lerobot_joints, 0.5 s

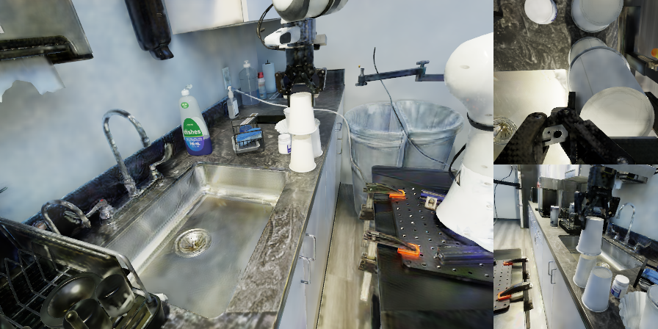R joints 108 23 -131 -141 20 124 -125, 411 -165 211, 0 0 -100, -100 5 0, 67. Camera 277 564 431, 37 -80 -48, -93 -35 -14
{"j1.pos": 107.5, "j2.pos": 22.6, "j3.pos": -131.0, "j4.pos": -140.9, "j5.pos": 19.9, "j6.pos": 124.2, "j7.pos": -125.1, "grip.pos": 76}

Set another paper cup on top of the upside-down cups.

{"j1.pos": 102.1, "j2.pos": 18.7, "j3.pos": -130.0, "j4.pos": -139.0, "j5.pos": 16.9, "j6.pos": 125.6, "j7.pos": -127.1, "grip.pos": 76}
